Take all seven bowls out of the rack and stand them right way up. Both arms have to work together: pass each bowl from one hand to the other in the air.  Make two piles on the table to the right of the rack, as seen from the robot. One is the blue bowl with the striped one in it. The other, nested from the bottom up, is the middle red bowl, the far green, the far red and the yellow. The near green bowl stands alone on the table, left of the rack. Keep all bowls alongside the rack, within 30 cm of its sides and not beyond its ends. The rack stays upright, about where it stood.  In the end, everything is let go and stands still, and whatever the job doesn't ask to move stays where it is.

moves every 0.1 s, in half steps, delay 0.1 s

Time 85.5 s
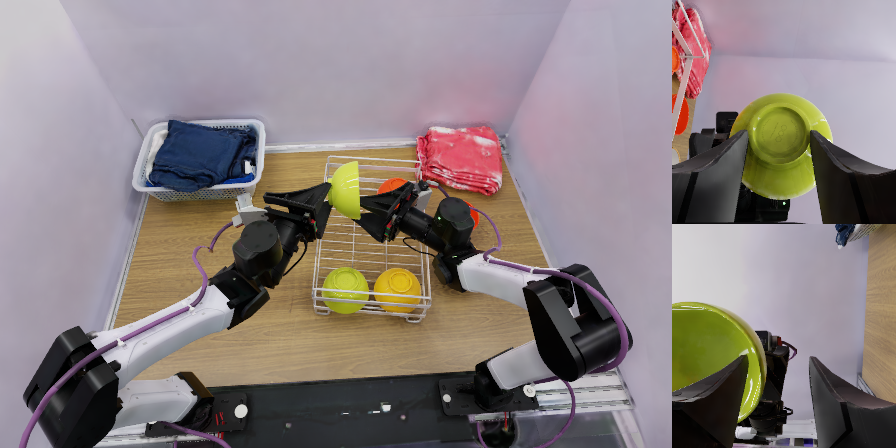C557 R514657368418497557493600495050 L498641364534498594493400501052

R500478498510502500500
R500484500506500500500
R500494502
R500496504
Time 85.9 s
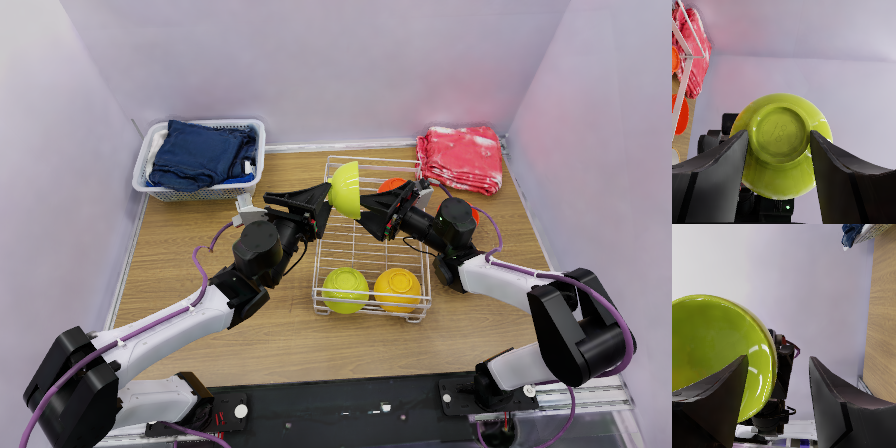C557 R514654367418495558493600499050 L498641364534498594493400501052

R500496502
R500496502
R500496502
R500496502
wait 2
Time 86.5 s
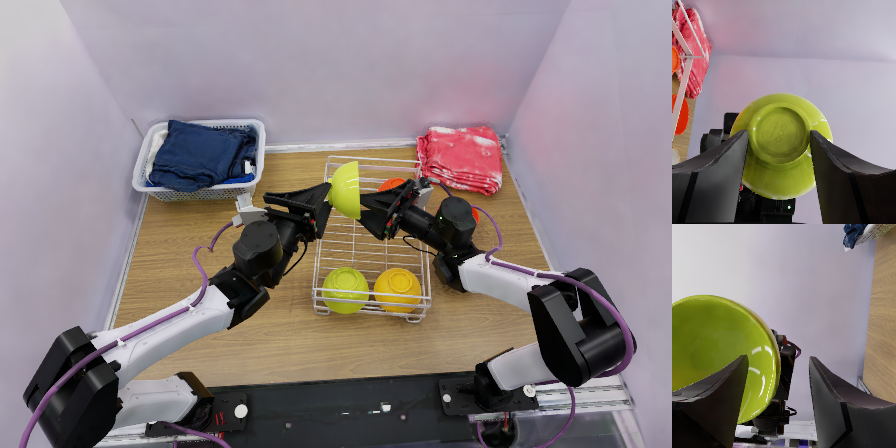C557 R513653368418494558493600500050 L498641364534498594493400501052

hold
hold
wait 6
R500504500500500500460
R500504500500500500460
